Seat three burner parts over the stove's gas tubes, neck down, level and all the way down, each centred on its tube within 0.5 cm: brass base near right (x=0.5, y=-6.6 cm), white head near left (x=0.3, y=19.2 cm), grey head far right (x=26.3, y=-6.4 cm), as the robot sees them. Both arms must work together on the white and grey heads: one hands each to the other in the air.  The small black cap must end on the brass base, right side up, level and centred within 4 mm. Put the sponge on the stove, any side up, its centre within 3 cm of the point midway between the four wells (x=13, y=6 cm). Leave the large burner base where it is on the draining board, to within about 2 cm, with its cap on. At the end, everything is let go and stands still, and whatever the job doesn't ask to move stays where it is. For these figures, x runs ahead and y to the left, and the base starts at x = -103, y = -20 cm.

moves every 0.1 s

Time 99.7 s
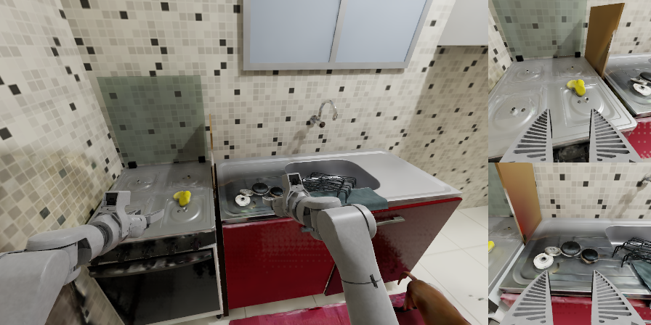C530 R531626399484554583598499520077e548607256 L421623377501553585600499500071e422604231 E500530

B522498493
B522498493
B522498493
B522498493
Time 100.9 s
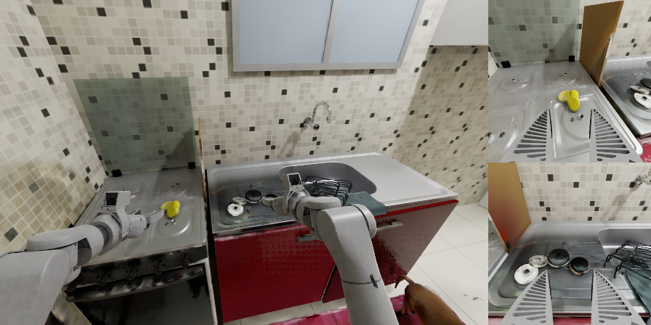C530 R532629400482554582598499521077e551610257 L422626376500553585600499501071e425608230 E500530

B522498493
B522498493
B522498493
B522498493
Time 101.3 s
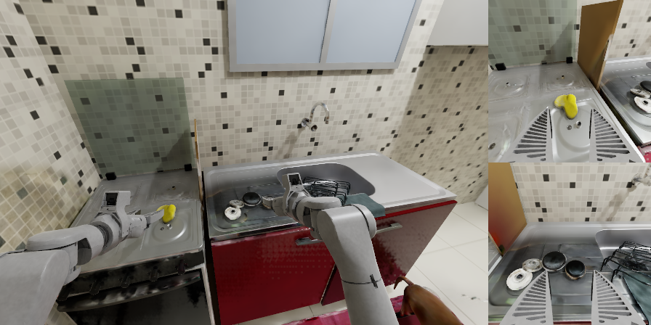C530 R529626400483554582598499520077e547607257 L419623377501553585600499500071e421605231 E500530

B522498493
B522498493
B522498493
B522499493
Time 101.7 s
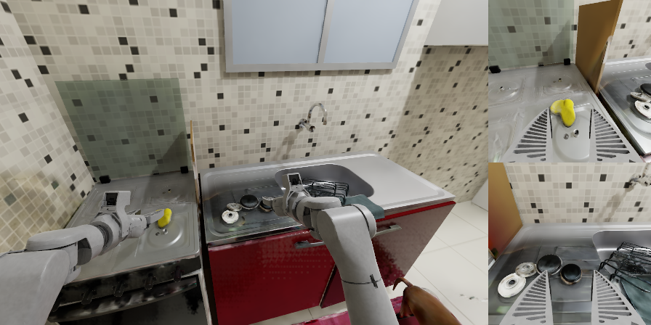C530 R530630398484554583598499520077e547611255 L420627376501553585600499499071e421608230 E500530

B522499493
B522499493
B522498493
B522498493
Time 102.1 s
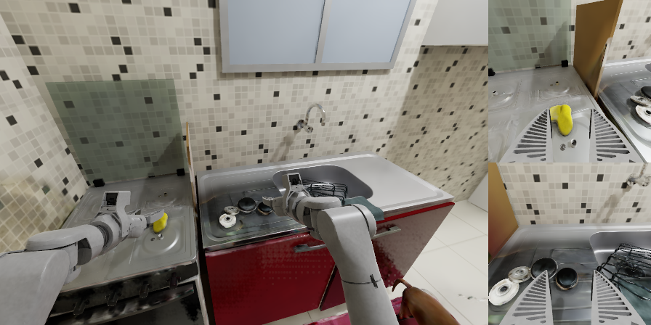C530 R529624401484554583598499520077e546605258 L419621379501553585600499499071e420603233 E500530

B522498493
B522498493
B522498493
B517499495
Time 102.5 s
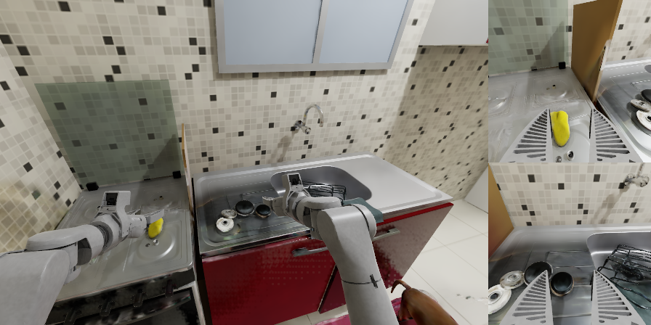C530 R532627398483554582598499520077e549608255 L422624376501553585600499500071e423606229 E500530

B512499497
B507499499
hold
hold
